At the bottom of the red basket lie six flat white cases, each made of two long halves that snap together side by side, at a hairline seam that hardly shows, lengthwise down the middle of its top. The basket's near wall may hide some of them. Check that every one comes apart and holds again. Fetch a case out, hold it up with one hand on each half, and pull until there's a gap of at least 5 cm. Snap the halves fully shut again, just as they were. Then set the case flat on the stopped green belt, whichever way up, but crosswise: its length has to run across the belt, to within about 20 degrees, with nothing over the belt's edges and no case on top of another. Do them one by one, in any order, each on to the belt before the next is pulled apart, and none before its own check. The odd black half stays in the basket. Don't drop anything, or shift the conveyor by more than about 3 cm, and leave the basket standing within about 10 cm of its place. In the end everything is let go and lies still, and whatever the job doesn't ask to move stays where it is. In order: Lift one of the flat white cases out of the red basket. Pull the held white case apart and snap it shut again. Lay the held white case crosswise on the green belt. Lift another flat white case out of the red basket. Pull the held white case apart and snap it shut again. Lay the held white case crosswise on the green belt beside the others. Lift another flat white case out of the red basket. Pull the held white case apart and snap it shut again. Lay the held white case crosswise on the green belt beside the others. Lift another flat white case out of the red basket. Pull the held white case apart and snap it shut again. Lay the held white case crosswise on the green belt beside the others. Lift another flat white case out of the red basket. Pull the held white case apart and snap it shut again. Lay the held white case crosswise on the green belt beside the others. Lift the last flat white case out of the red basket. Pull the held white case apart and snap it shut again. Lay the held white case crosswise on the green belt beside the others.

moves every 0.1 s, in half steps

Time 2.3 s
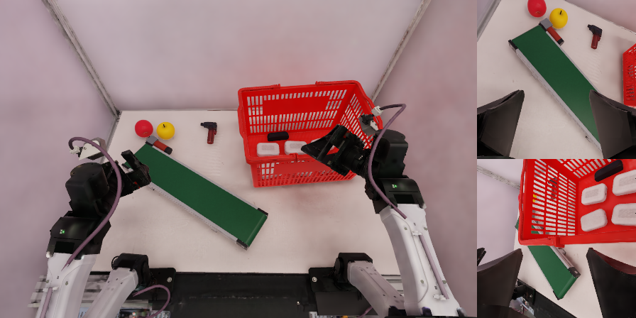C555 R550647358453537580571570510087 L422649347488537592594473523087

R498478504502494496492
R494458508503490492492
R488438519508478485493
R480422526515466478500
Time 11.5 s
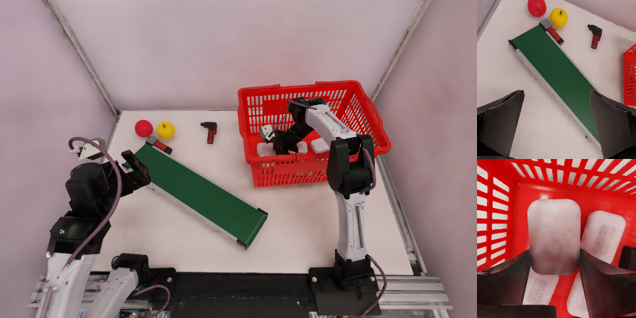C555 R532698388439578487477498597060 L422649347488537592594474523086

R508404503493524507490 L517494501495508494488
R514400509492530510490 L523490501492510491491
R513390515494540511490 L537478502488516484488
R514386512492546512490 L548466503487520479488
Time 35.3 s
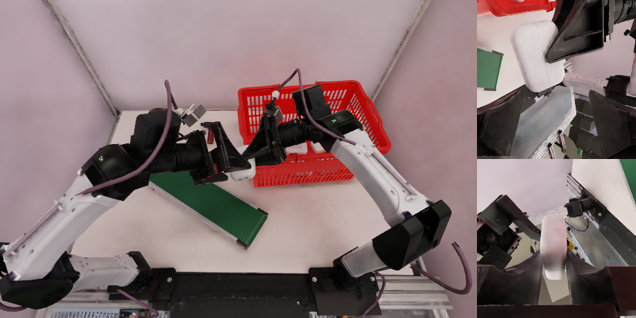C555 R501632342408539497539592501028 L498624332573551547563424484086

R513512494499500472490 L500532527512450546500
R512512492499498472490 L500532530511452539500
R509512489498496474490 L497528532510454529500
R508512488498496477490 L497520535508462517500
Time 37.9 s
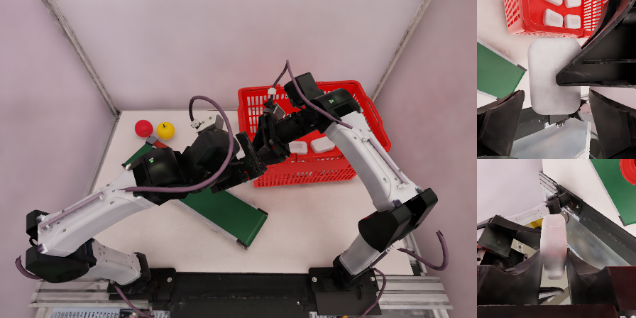C555 R504634341420559495559580501028 L504633336543560567580440502086

L492494497
L487492498
L489492497
L489492497
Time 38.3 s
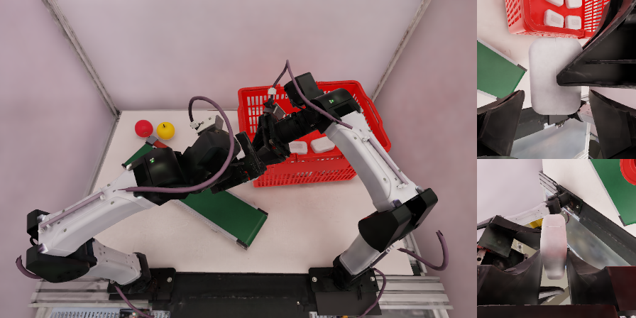C555 R504634341420559495559580501028 L504633336542560568580440503086

L492492497499500501460
L494494497500500500460
L496498498500500500460
L499500499500500500460
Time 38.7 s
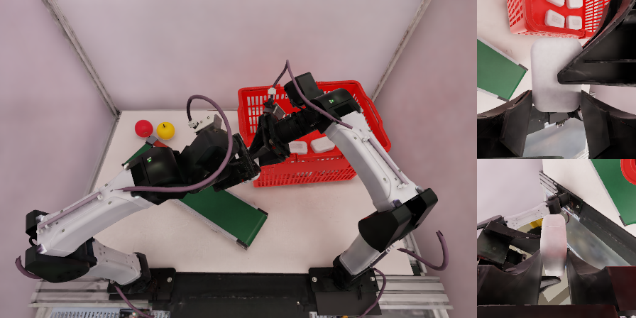C555 R504634341420559495559580501028 L503633336542561568580441503060

L499500499500500500460
L500500500500500500460
R500500503501502501528
R499500501500502500528
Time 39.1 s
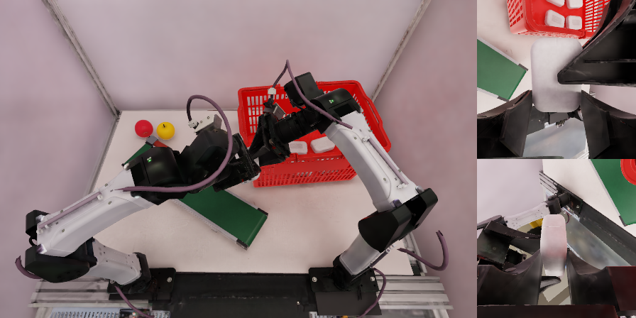C555 R503634341419559495559581502040 L503633336542561567581441503060

R499500501500502500526
L501496501
R503502497 L504494502
R503504497 L504494502
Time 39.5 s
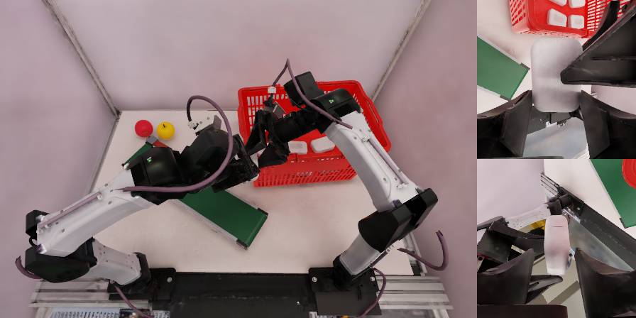C555 R503633342419559496559581502054 L502633336541562567581442504060

R503504497 L504494502
R516494497499500499509 L490504501
R530484497499500499509 L479514500
R544482516499506493507 L465534497504506502490
R556480538501512489500 L457550491505510506490
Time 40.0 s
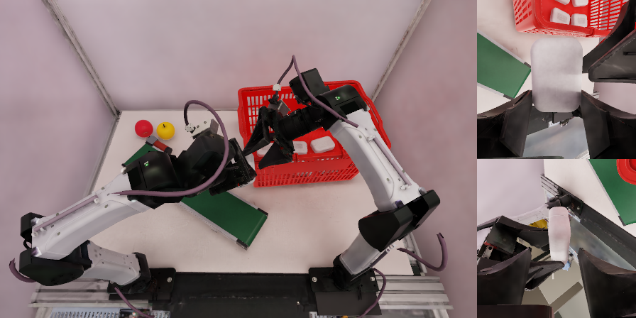C555 R507630343419559499559581500063 L499637335541562567582443503060

R556498560500520482500 L465558491508518512490
R556522571496526474500 L483562491512526516490
R545532559496522474500 L499552493511526515490
R548534562496526471500 L508558490512530519490
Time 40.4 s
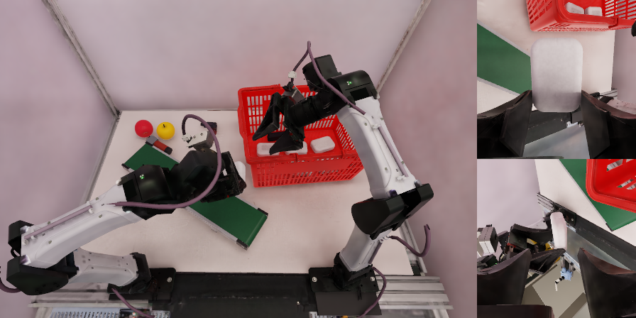C555 R513630353425565509565576493063 L494646333540563567586450495060

R549534566497530470500 L511558488513534521490
R546530560497528473500 L509552486512532519490
R552536566496532471516 L511556485513536521490
R554540569496536469516 L514558482514538522490
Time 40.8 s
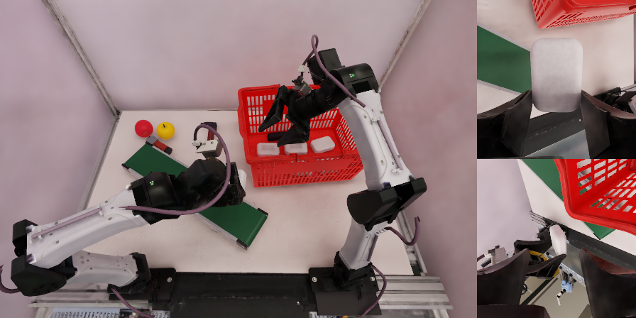C555 R519633363434573519572568486072 L494654333540564565590460483060

R548536559496532474512 L514552485512534519490
R552538564496536471500 L512560484514536522490
R556542565496538469500 L515564487514538522490
R549534558497532473500 L513560488512532519490
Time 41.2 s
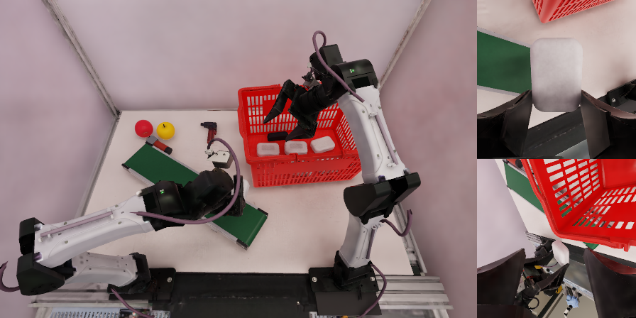C555 R524637370445579527576561476078 L495662331542565563591471470060

R555542558496536471500 L513568488512534522490
R561546558496538471500 L518574490514536522490
R554540551497534473500 L516572491512532519490
R559542557499536472500 L513586491510530520490
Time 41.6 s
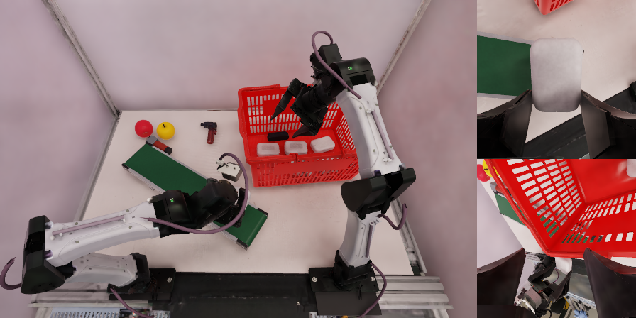C555 R531642378461586534578550462078 L495673329542567561588484456060

R563546564500538470500 L514588495509526519490
R557538557501534475500 L514576495506524513490
R562542563503538470500 L514570495507518510490
R566548564503540468500 L514560498504514504490
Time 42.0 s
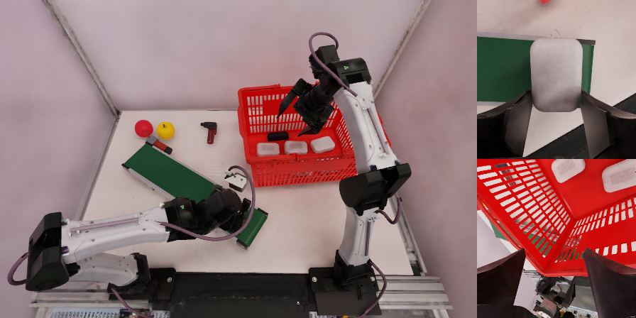C555 R538648385476589538577541451078 L495683329542568560586492449060

R558542555503534473500 L514546498503512500490
R564548559503536470500 L509534498501510501490
R571556557502540469500 L507522496501508501490
R564554550499536472500 L507514496500506500490
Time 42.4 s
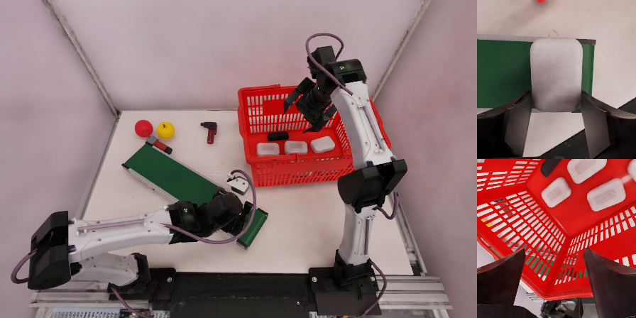C555 R544652392492590542573534441078 L497686329543567560585492447060

R570566550497538470500 L504516496499506501490
R575570553497540467500 L502518496499506501490
R568560546500536470500 L500518494500506503490
R574564546499538469500 L500518494498506504490
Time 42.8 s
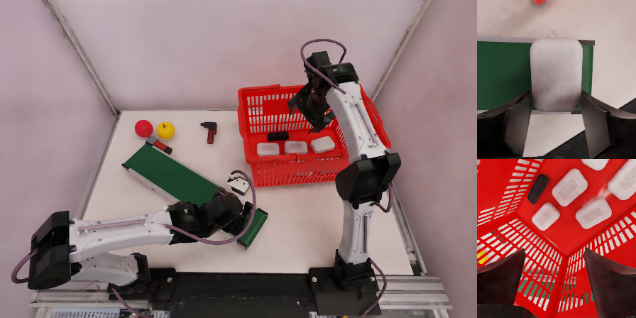C555 R551660398508591542567526430078 L497687329544567560584493446060

R577568546500538467500 L500514494
R573564542499536469500 L502506496
R577572541499538469500 L502502496
R579574540499538466500
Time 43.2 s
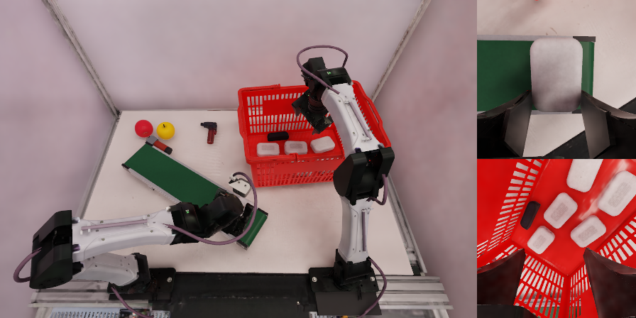C555 R558668403524589539558519421078 L497688329544568558583493445060

R577572535500536467500
R580576535499536466500
R579580534500536467500
R582584534499538466500
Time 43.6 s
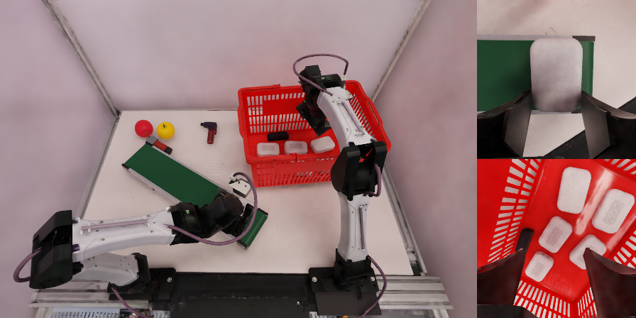C555 R566678408539585535548514413078 L497688329544568558583493445060

R568566522497530473500
R561562517498526474500
R555552513500522479500
R552548513501520477500
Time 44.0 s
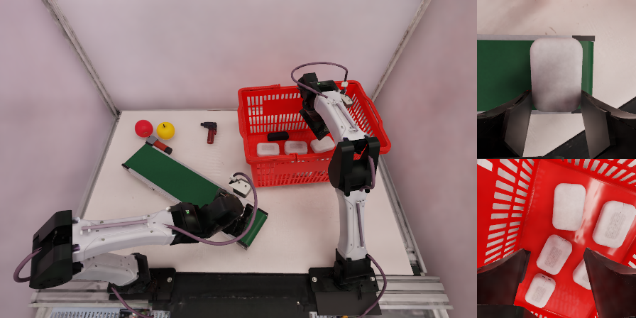C555 R571686412548582531540511409078 L497688329544568558583493445060

R549552510498518480500
R545550505495516480500
R540546499495512483500
R537538496495510483500
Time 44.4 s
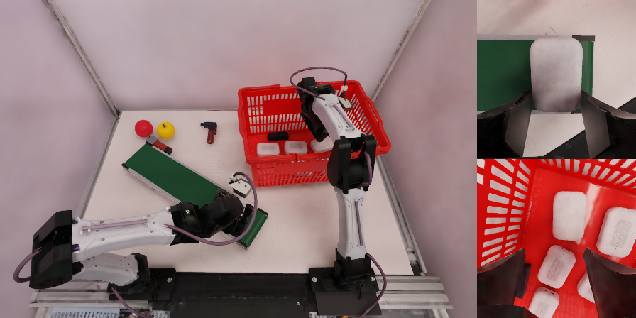C555 R574691414551581529536511407078 L497688329544568558583493445060

R533536495495508486500
R531532496495508486500
R531534496495508486500
R532536493495508486500
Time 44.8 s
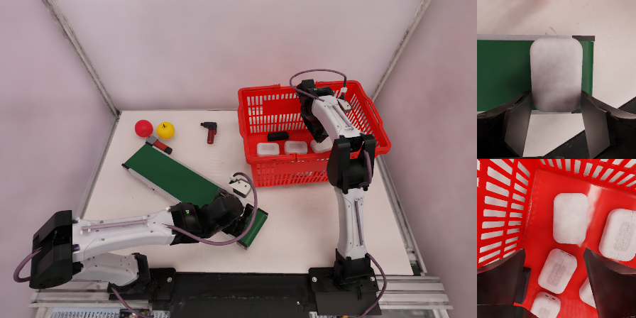C555 R574694415553580529535511407078 L497688329544568558583493445060

R532536490492508485500
R532530490494508487500
R530520492494506487500
R529518490494506487500
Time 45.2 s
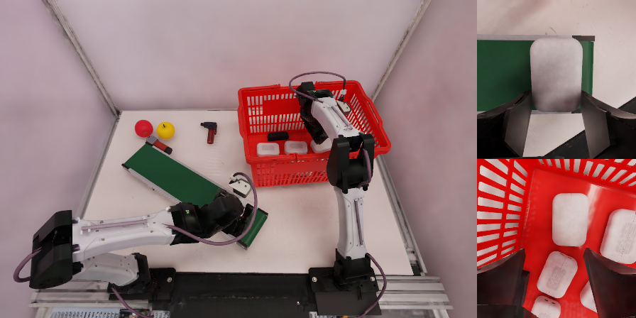C555 R575696415553580529534511407078 L497688329544568558583493445060

R527516489494506487500
R527516489494506487500
R525516489492506488500
R519514491493504493500
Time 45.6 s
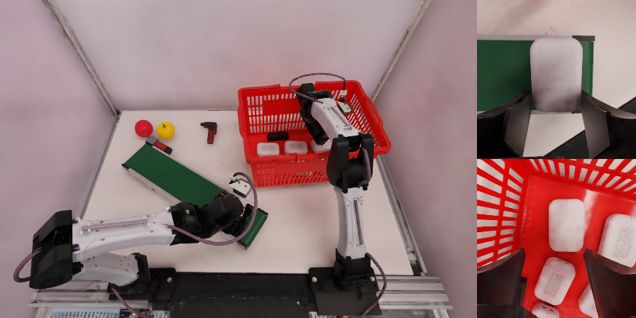C555 R577697414557578527533508406078 L497688329544568558583493445060

R512508492496502496500
R503498494
R499494496
R497490497
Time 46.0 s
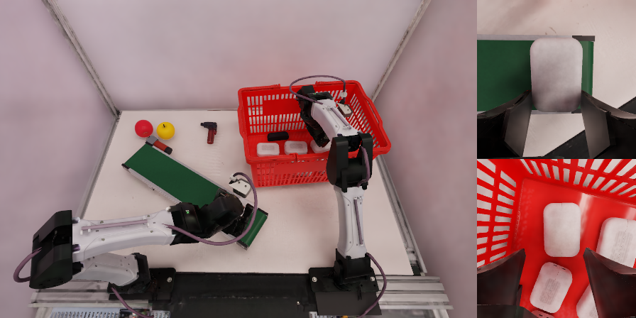C555 R579699413559577524532506405078 L497688329544568558583493445060

R496490498
R496490498
R496490498
R497490500
R497490500
R496490501
R496490501
R499500499500500497500 L499510501500500503490
R502512496499500493500 L497522500498500507490
R502526493498502489500 L497532500495500510490
R504536496498502486500 L497540500495500512490
R501538504502502487500 L499544499495500515490
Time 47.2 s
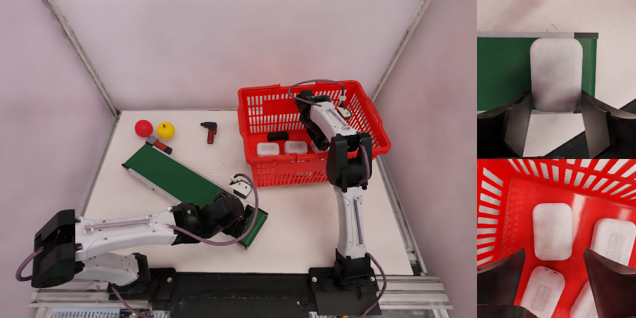C555 R580702411562576521531501405078 L497691328542570557583495445060

R498544510503502489500 L499542499495500515490
R498548510505502490500 L499536499495500512490
R499550511503502492500 L499528501495500510490
R497548511503500494500 L499520501497500508490
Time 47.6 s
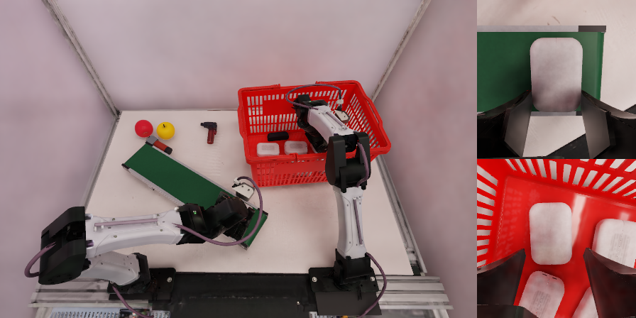C555 R580706410564574522531501405078 L496694328539573556583498444060

R495544512 L500516500497500506490
R497540511 L500514500
R495534510 L501514501
R495530510 L501514501
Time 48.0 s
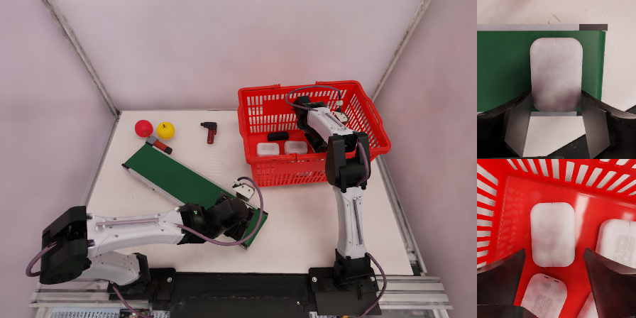C555 R580707411564573523531503405078 L496695328538574556583499445060

R495530507 L501512501
R497530506 L501506501
R497530506
R497530503
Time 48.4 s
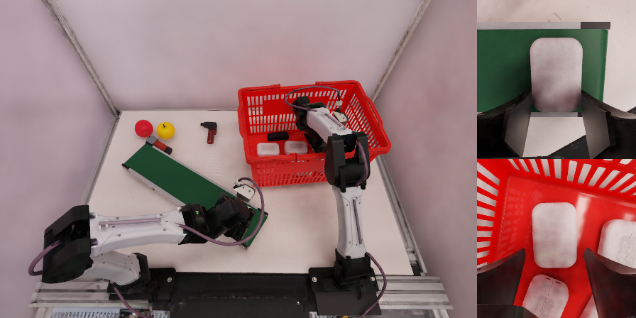C555 R580709412565573523531503405078 L496696328538574556583499445060

R497526503 L504502499
R499514501 L504502499
hold
R501494501500500500460 L503502500500500500516
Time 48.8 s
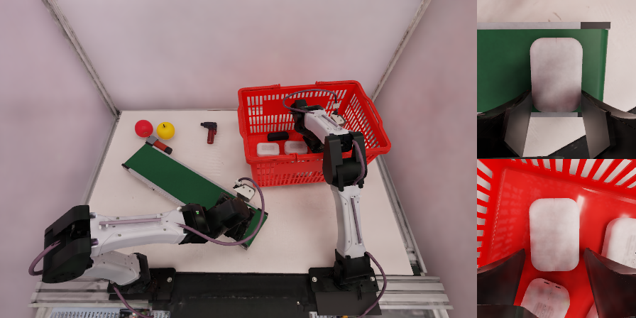C555 R579712412565572522531501405073 L496696328537574556583500445060

R501494501500500500460 L503502500500502500516
R500494500500500500460 L503502500500502500515
R500494500500500500460 L503494500
R500494500500500500460 L504488499
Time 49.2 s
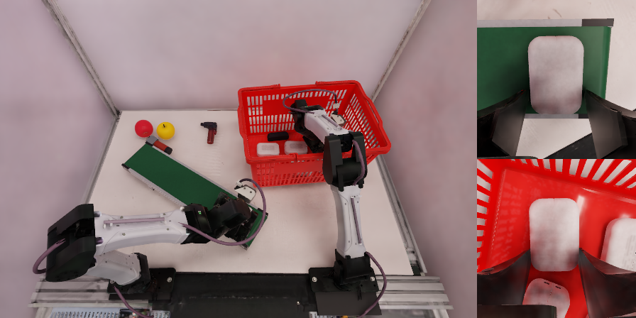C555 R579712412565572522531501405060 L496698328536575555583500444074

R500494500500500500460 L503488500
R500494500 L503488500
R501482501 L501476501
R501470504 L500464500
R501448507 L500442500
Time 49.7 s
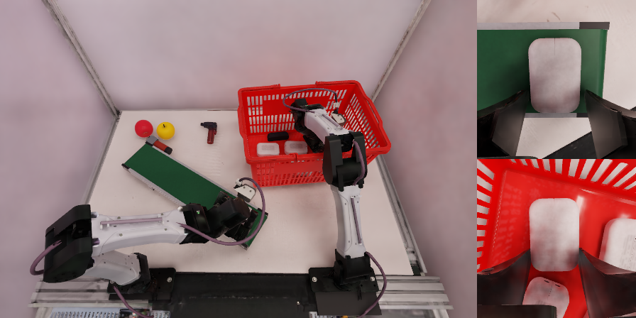C555 R579710412566572522531501405060 L497695328538574555583499444074

R501432510 L497426500
R497412500501498501490 L488410505493498498500
R491402490499496501490 L474402510485498495500
R475394469497488503490 L456398520474496489500
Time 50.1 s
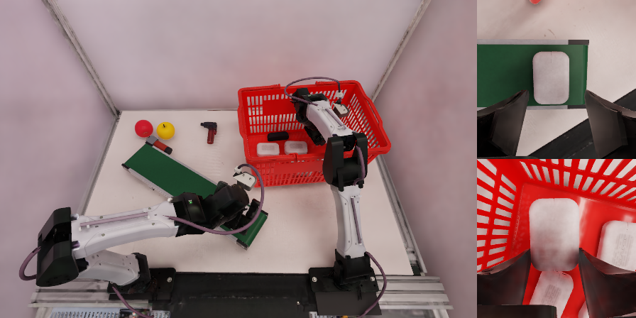C555 R579699414565572524531503405060 L498680330543572555583492445074

R455374459501480504490 L446396527466496483500
R432358448507472510490 L442402522460498480500
R444378459509476510490 L459440502467504487500
R439382453509472513490 L465446494463508485500
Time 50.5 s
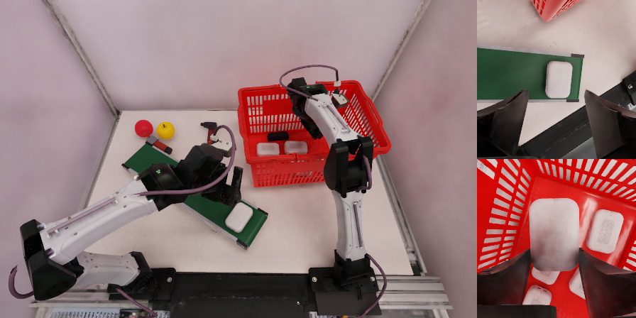C555 R570682409561572533540508409060 L491664339549572549585474453074

R436398447506468513490 L466448493458510484489
R421404436502460514490 L463426504453508475489
R406396429506454516490 L465418515453504469481
R396384427509452519490 L471426504449508470488
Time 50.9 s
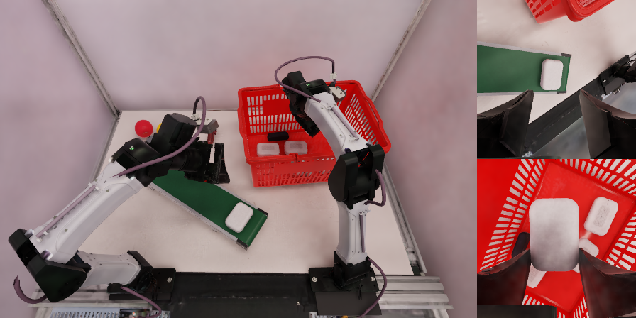C555 R560669402552573544554512417060 L485650344558570540581455461057

R398388422510452520490 L479434495445512469480
R401396423509452519490 L482434492444512467487
R401408417509450519490 L488432489444512465492
R400414413509448519490 L494430487445512463500
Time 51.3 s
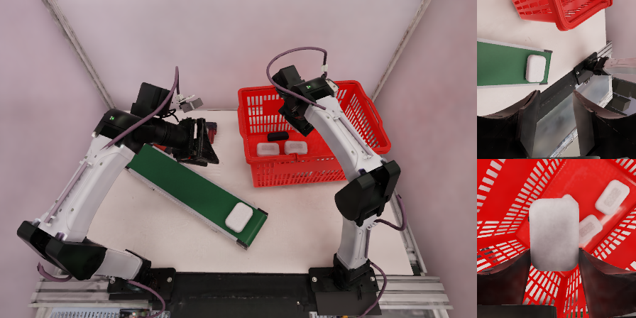C555 R544653391535573558569522431060 L481638350569567528572436472041

R408426416508452517490 L505436482448512466500
R420436424508456517490 L510444478451510469500
R427448431506460516490 L514452477452508471500
R450468451502470511490 L511468477459506478500
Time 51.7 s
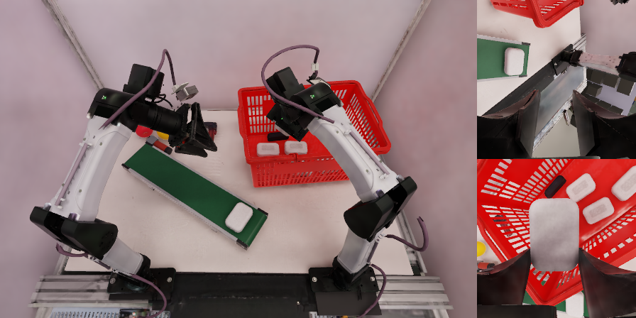C555 R533644380519572567579529446060 L482629351579560516562424481041

R447468451504470513490 L515472481461506478500
R445468445505468512490 L522474486463504480500
R435460434508464515490 L529470490463504480500
R446460443508468515490 L522476491468504483500
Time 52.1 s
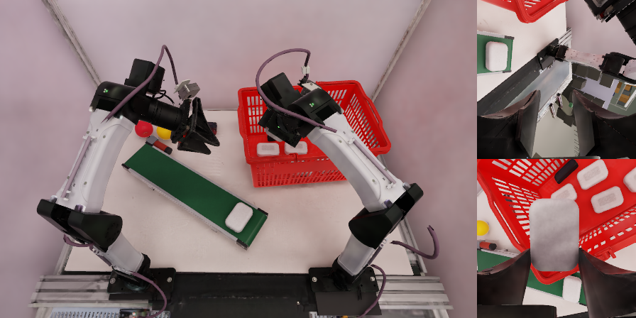C555 R525641372508572569584532456060 L484625351583555509555418489041

R448458445509470516490 L526484490471504486500
R445462445509470516490 L530494486474504489500
R434466436508464517490 L540498488477504489500
R442470447506468516490 L536500492481504490500
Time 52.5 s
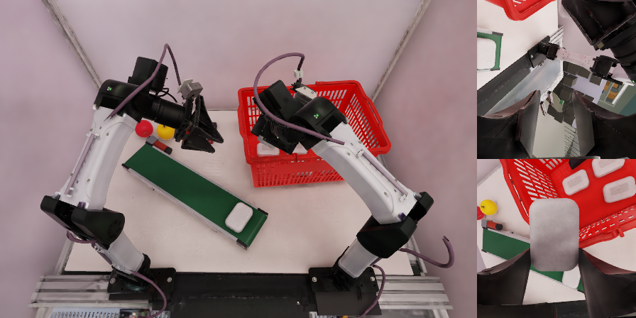C555 R518637364497571570588535468060 L487623350585552506552415495041

R442466447509470519490 L527504494485504492500
R442466445509470519490 L514506498486504494500
R434466436510466520490 L509508498488504495500
R441468446509470519490 L509506495488504495500
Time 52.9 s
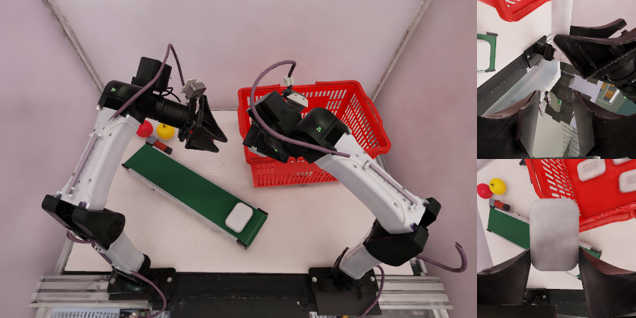C555 R511635355486569571590539479060 L489623350586551506551414496041

R447468453509474519490 L509508495486504496500
R454472461509476519490 L507508496489504497500
R453476459508476517490 L506506497490504498500
R454476461508478517490 L503506497494502500500
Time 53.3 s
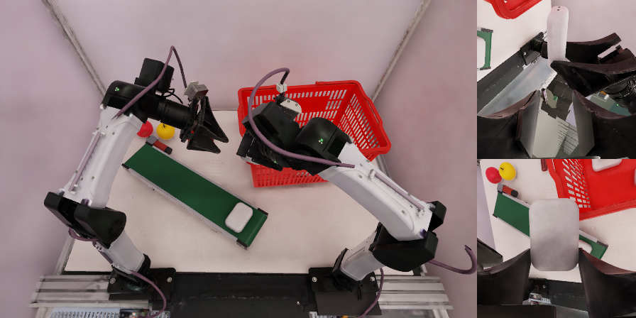C555 R506634348478568570590542488060 L490624350587549502549413499041

R462472470508482517490 L502502496
R467474476508484517490 L500500494
R471478480506486516490 L499498496
R473478482506486516490 L497498497
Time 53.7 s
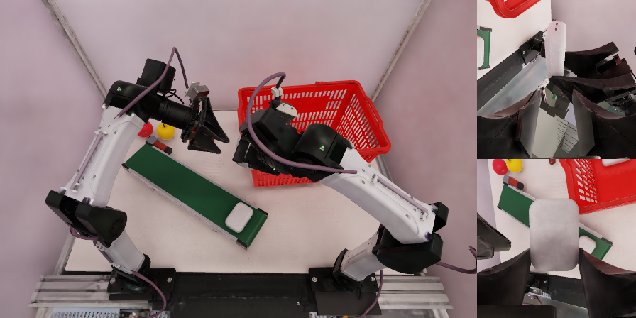C555 R504633345474567570590543492060 L490624350587549501549413500041

R473476482506486516490 L497498497
R471476480506486516490 L497498497
R471476480506486516490 L497498497
R475478485505488514490 L497498497
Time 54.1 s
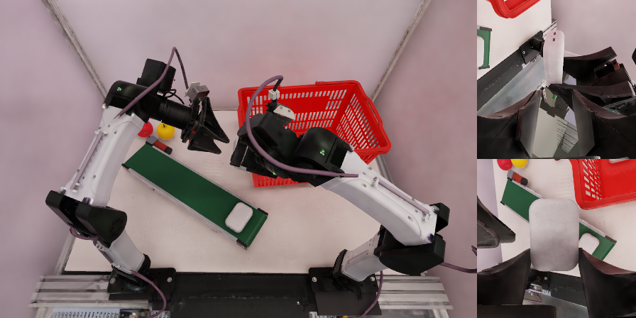C555 R502633342470566569589545496060 L490624350587549501549413500041

R481478490505490514490 L497498497
R483478493504492513490 L497498497
R485480495504492513490
R485480495504492513490
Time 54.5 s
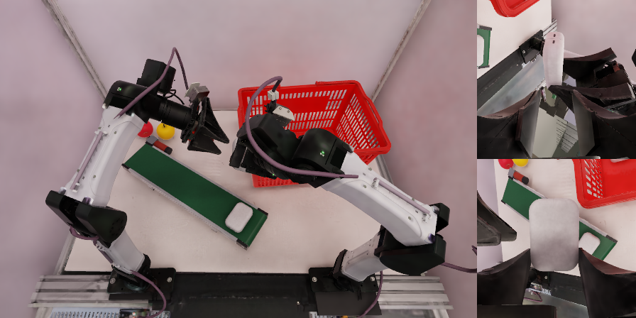C555 R501633342470566569589545497060 L490624350587550501550413501041

R485478495504492513490
R485480495504492513490
R489484497504494510490
R490492498503496506490
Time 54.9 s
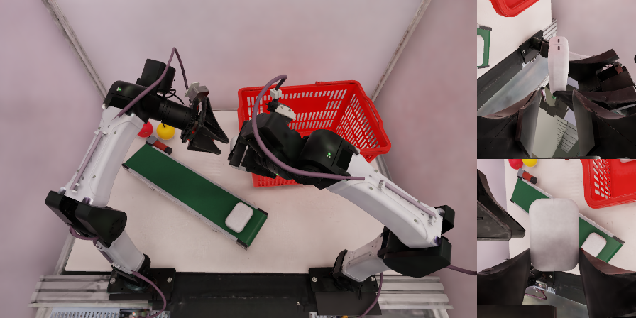C555 R500630341464562569587550499060 L490624350587550501550413500041

R494500500
R496504501
R499506501
R500504500
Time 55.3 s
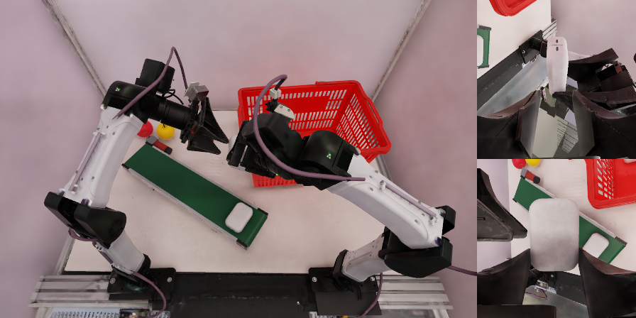C555 R499630341463562569586551501060 L490624349587549501549413500041

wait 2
L513508502
L524514503500500503500
L535518503
L542518505
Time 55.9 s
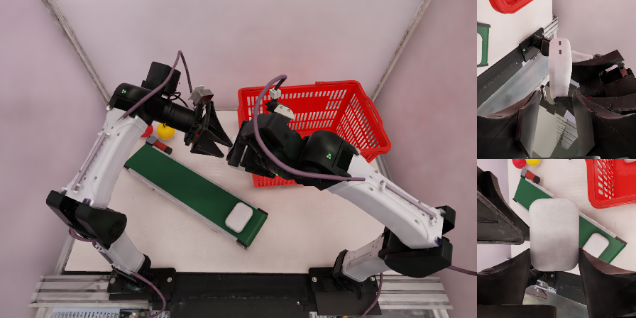C555 R499630341463562569586551501060 L493626348586551499551414501041

L539516511
L536512513506496500500
L525500515507496499500
L516496515507496499500
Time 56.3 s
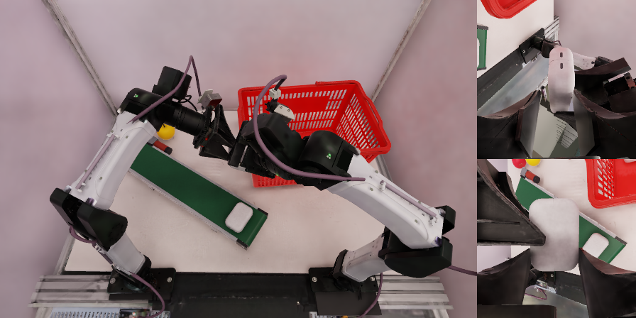C555 R499630341463562569586551501060 L497629348586551498551414501041

L509496513507496499500
L506496513504496499500
L508496512
L507496510
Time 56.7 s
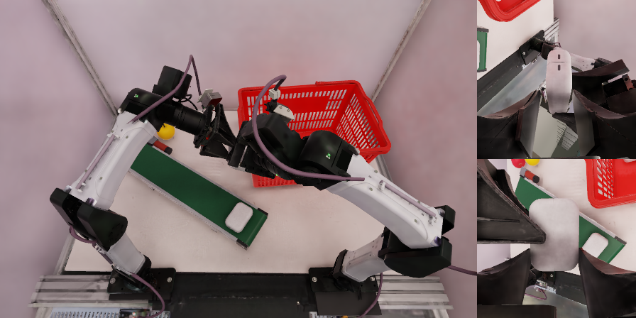C555 R499630341463562569586550501060 L497629349586551500551414501041

L505498509504498499460
L504498507504498499460
L504500504503500500471
L503500503501500499473
